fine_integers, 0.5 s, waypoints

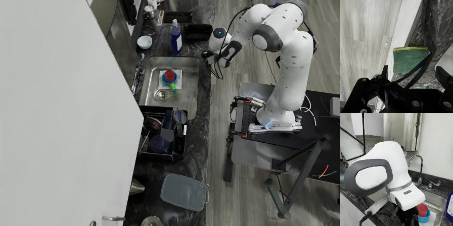R 416 -366 200, 11 -34 -94, 94 35 -2, 88. Camera 352 660 1324, 19 -42 -88, -97 -24 -10
41559,-36639,19988,16124,23372,-3209,8800

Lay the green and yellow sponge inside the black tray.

42319,-37870,19795,15975,23162,-3098,8766
